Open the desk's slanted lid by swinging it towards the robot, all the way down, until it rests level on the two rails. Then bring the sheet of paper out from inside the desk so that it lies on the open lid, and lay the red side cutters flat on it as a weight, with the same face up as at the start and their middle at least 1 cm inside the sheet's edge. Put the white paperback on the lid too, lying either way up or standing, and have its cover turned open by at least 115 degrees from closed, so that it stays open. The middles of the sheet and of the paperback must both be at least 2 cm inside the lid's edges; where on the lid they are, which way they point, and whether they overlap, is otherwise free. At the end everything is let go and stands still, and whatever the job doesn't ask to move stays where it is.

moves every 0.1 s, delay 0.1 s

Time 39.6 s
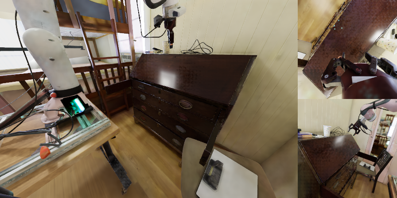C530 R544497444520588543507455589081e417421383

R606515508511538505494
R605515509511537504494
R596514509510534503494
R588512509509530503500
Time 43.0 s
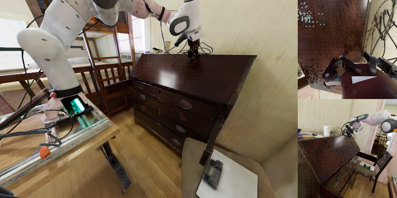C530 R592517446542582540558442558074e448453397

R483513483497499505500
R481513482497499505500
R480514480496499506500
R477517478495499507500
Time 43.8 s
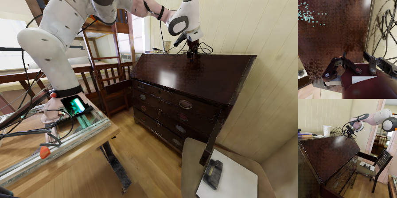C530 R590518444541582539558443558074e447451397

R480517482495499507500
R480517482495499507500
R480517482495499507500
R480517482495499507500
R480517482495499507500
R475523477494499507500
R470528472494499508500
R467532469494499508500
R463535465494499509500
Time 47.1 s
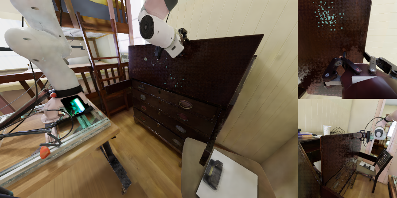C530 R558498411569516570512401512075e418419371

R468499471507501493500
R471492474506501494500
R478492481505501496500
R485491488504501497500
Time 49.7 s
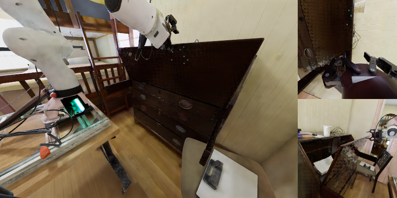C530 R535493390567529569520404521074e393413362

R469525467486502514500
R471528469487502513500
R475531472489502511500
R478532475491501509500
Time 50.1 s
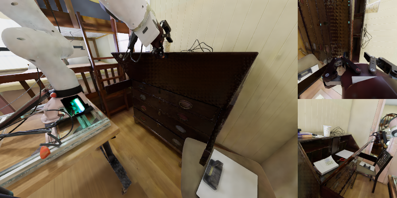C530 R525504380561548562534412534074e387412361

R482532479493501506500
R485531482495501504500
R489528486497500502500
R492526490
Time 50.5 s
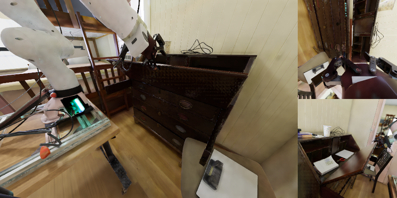C530 R516518371558558557542419540074e386412360

R496521493502499497500
R499516496505499494500
R502513498508499492500
R504512500509499491500
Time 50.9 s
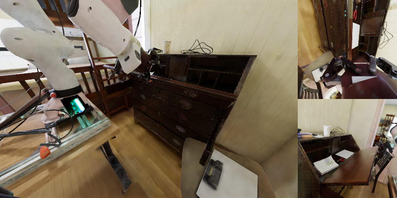C530 R509531365557560556544420542074e392413360

R505514501509499490500
R506515502509498490500
R507516503509498491500
R508517503508498492500
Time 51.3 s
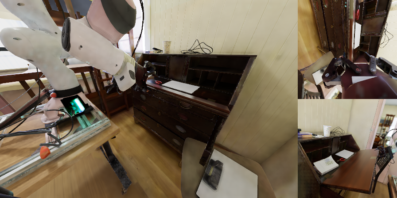C530 R506542361560555558540417538074e402414359

R509519504508499492500
R510520504507499493500
R511520505507498493500
R512520506506498494500
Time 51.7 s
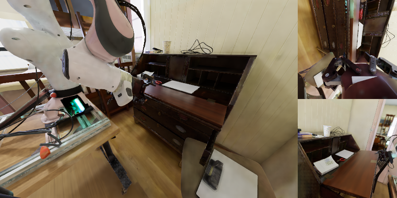C530 R503554359562552559537414536074e415418358

R513518507505498495500
R513517507505499495500
R514513507504499496500
R514511507504499496500
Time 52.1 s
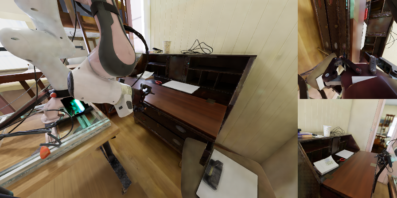C530 R502565358562551560537414536074e427424358

R513508507502499498500
R513507506501499499500
R511505504500500500500
R509504501499500500500
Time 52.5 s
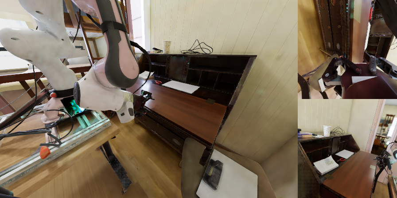C530 R502573358560553560538415537074e435429359

R506505499497500502500
R503511495495500504500
R499512491493500506500
R495512486491500508500
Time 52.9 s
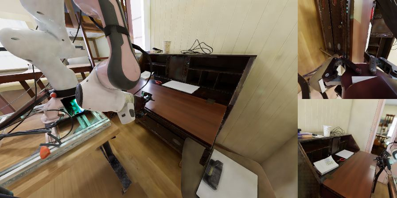C530 R502575359559554560538416538074e436430359

R494511486492501507500
R495508488494501506500
R496506489496501505500
R496505490496501505500
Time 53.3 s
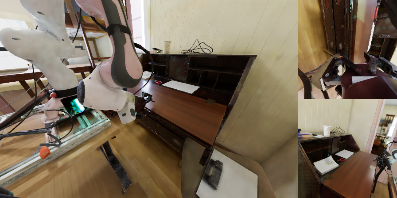C530 R502576358558558558540418542074e436430360

R496505490496501505500
R496505490497501505500
R497504492497501504500
R497502495498500503500
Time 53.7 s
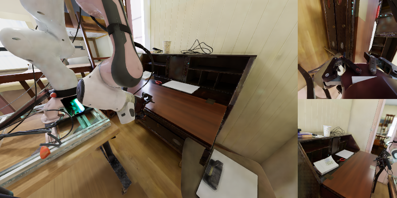C530 R501577356557560556542420543074e436430360

R498501497
hold
hold
hold
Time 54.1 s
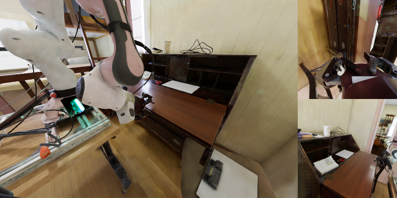C530 R501577355556562555544422544074e435429360

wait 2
R492497494493500507500
R485493486486500515500
R485474486480500520493
R488454491478501521493
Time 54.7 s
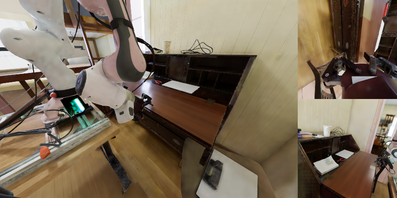C530 R498579351548572550551431551073e432427362

R494443503479501519487
R496451509485501512492
R497454514486501513493
R506472531489501512500
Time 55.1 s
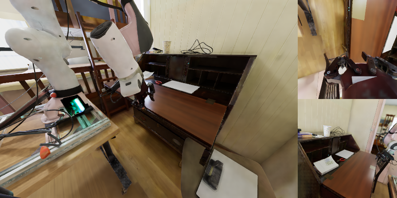C530 R499565350532589532562455564059e416418365

R519483546490501512500e490497510
R535492566491501511492
R544501578491501510493
R549508578491501511490
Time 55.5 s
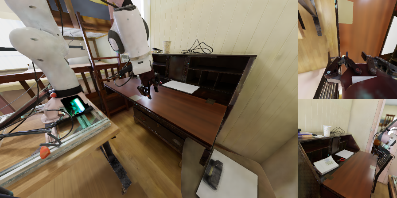C530 R506556363523595522566468568054e410416367

R552515572491501511500
R553519568491501512492
R553522568491501514500
R554522567490501515493
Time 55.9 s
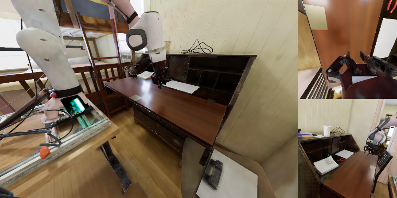C530 R522553387519597514568477569045e418420377

R555522567490501515500
R552522562490500515494
R549522556490500514500
R540527542491500513500
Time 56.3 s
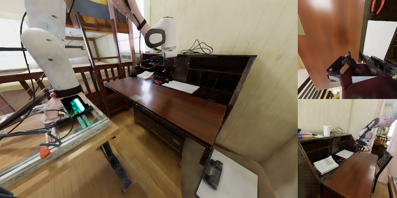C530 R538554409510599507570487570038e429429390

R533532532492500511500
R524540521494500510500
R517545515496500508500
R511545510497499508500
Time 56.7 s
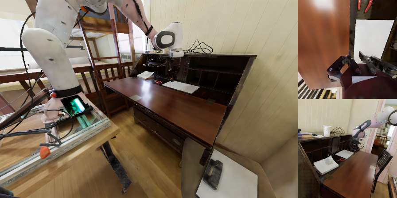C530 R549557420506600502571494570037e438441398

R506544509499499508500
R501535506500500508500
R497527504501500508500
R493520502502500508500
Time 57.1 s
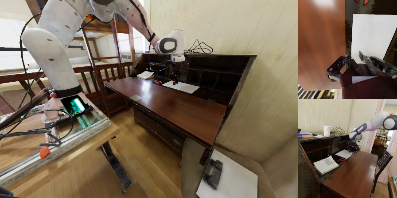C530 R553565422507600498571497571037e442448402

R490517501502500508500
R489516501502500508500
R488517501502500508500
R490516501502500507500
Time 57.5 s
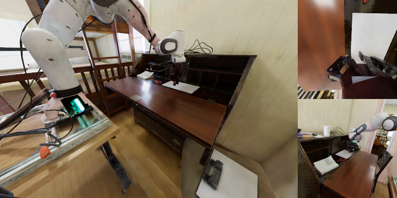C530 R553566423505600498571498571037e443450402

R493513501502500505500
R496507501501499503500
R498502502
R499498502
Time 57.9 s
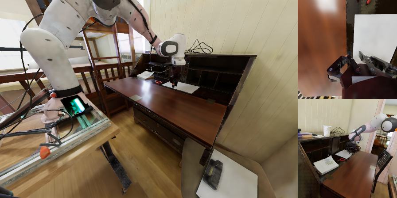C530 R551570422500600499571501570037e445452402

R499497501
R499498500
R499499499
R498499499
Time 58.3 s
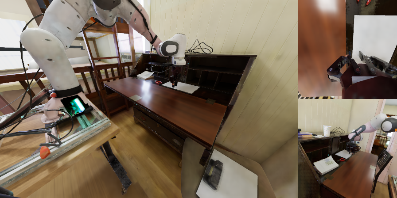C530 R552570423499600500571501571037e445452402

R498499499
R498499499
R498499499
R498499499
R498499499
R498499499
R498499499
R498499499
R498499499
R499499499
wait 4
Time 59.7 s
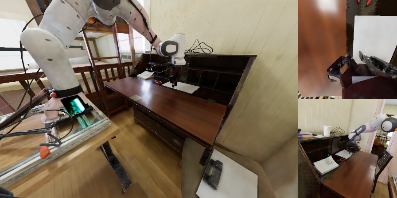C530 R551569423499600500571501571037e445452402

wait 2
R501503500
R501507500
R501510500
R502512501
R503514502
R505516503
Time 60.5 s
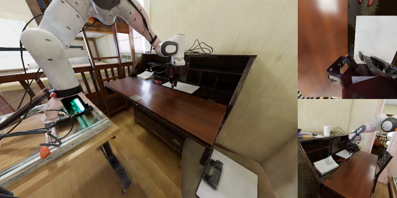C530 R550570422498600499571502571037e445452402

R506515503501500499462
R507513503501500498462
R508510503501500498465
R509508504501500498475
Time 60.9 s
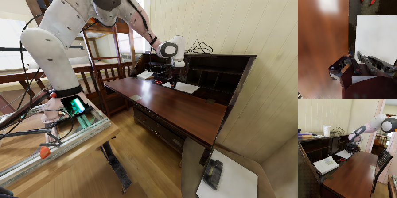C530 R549572422498600499571502570020e445453402

R508507504501500498485
R508507504501500498491
R507507503501500498491
R506506503501500499491
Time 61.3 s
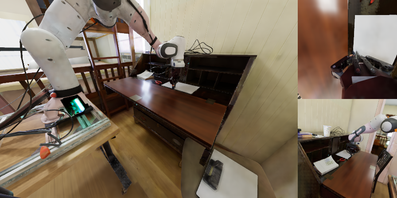C530 R550573422499600499571501570008e445453402

R506505503
R505505502
R504505502
R503505501
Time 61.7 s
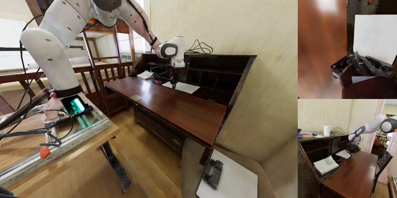C530 R551573423499600500571501570008e446453402

R503505501
R503505501
R503505501
R503505501
R502505501
R502505500
R502505500
R502505500
R502495500
R502486500
R499479498
R496472495
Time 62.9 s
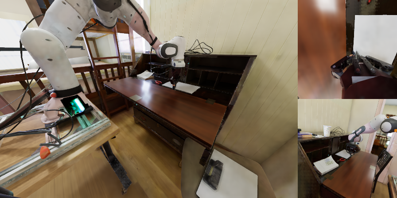C530 R552572423500600500571500570008e446453402

R482473482
R469475469
R452481454
R440485445
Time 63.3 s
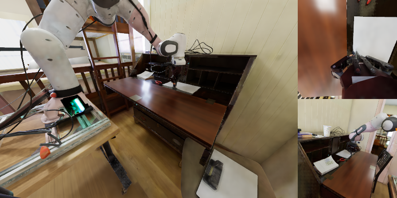C530 R551569420501600501571499570008e444450401

R431487441
R425488441
R423487443
R422487444
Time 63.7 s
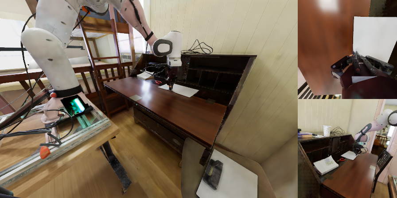C530 R538568404501600500572499569008e437439396

R425487447
R428487449
R438490459
R447494468
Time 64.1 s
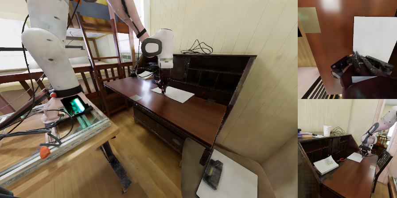C530 R522568388500600500572500569008e429429389

R458500477
R465506483
R472509486
R476511488
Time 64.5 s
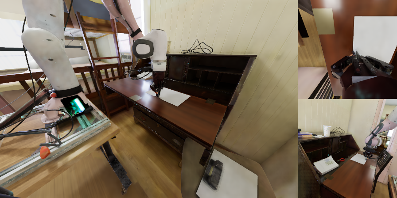C530 R512570381500600500572500569008e426426385

R482506492501499500521
R487502496501499500521
R489500498501499501521
R490500500501499501512
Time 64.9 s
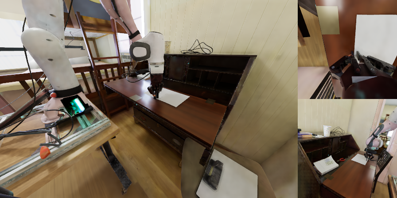C530 R509572379500600499571500570022e426426385

R491499501
R491499502
R491499502
R491499502
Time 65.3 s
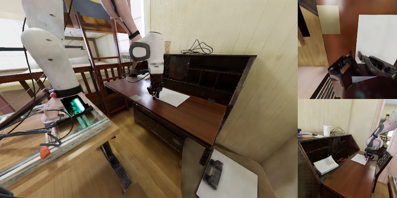C530 R509572378501600499571500570030e425425385

R491499501
R493499501
R495499500
R498499499
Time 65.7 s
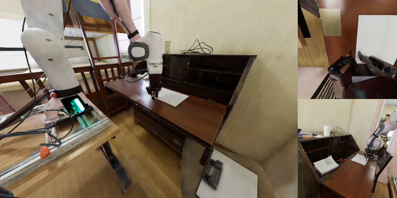C530 R507572379500600500571500571030e425425384

hold
R502499499
R502499499
R502499499
R502499499
R502499499
R502499499
R502499499
R502499499
R502499499
R502499500
R502499500
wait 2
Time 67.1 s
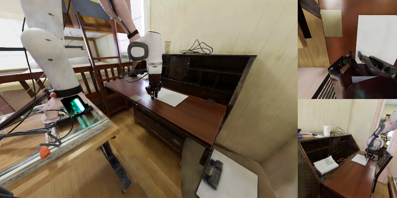C530 R507572379500600500571500571030e424424384

hold
R501487504
R501475507
R501463520500502500500
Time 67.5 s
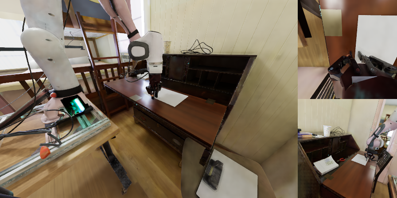C530 R507571379499600500570501571030e424424383

R500455532501504499500
R499464559502509498500
R498476579502512498500
R497489594502514498500
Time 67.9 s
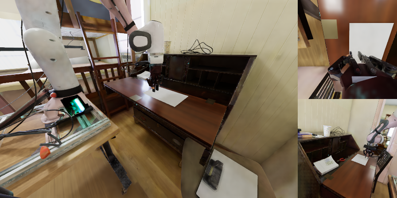C530 R509560388500600500572500569030e418421381

R498498600501515498500
R499502602501516498500
R502504601500516498500
R504506597500516498500
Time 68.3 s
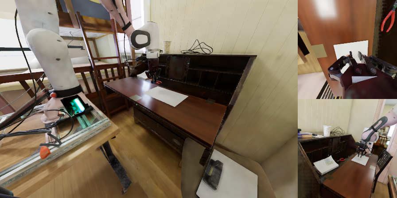C530 R508556417503600503580496559030e415421387

R506507594500516498500
R510511580501514499500
R513515568501512499500
R519523554501509500500
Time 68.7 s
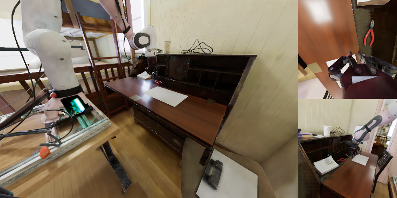C530 R508556443506600503587494549030e416425398

R524528545501507500500
R524530537501505501500
R522530532501504501500
R515524524501503501500
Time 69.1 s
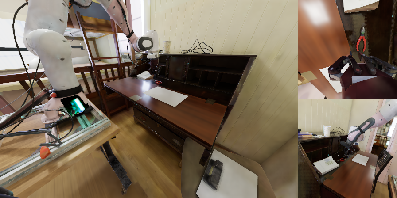C530 R514560454507600502589493546030e420432406

R509517518501503501500
R503511514502503501500
R500507512502503502500
R498506511503503502500
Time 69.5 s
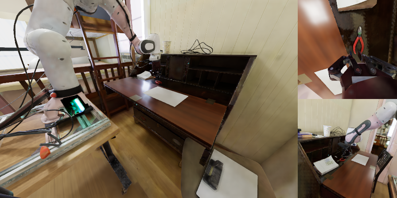C530 R518564456507600501589493546030e423436410

R497506511503503502500
R498507509502502501500
R498506506
R500504503
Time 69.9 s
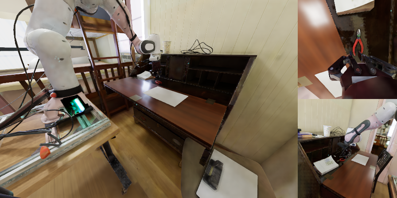C530 R517565458506600503590494544030e423437410

R501502501
hold
hold
R500498499
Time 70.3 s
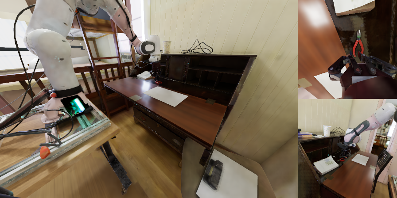C530 R517566459505600503590494544030e423438411

hold
hold
hold
hold
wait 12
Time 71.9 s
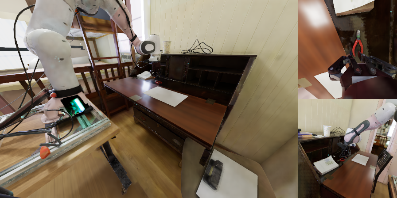C530 R517565459506600503590494543030e423438411

hold
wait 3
R501506504500498500500
R501512508500496500500
R502516508500496500500
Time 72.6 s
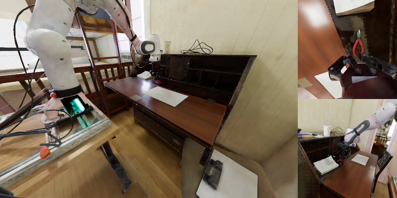C530 R517565459506600503590493543030e423438411

R503520508500496500500
R504523506
R505524505
R506520505
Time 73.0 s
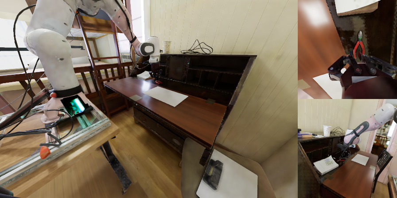C530 R516568460506600503589493546030e424439412

R506517505
R507512506
R507509506
R507507507501499501470
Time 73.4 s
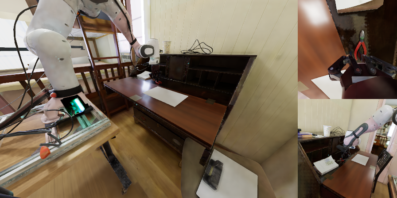C530 R516571459506600502589493546030e424440413

R507507507502499501470
R507507507501499501472
R506507505501500501482
R503508503500500501492
